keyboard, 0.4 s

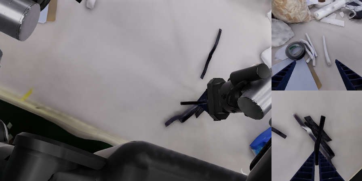R 488 794 65, 7 100 0, 5 -1 -100, 11. L 43 633 370, 45 56 70, 84 1 -54, 103. Camera 848, 32 94 11, 95 -32 0

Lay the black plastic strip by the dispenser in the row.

R> r1 w1 x11
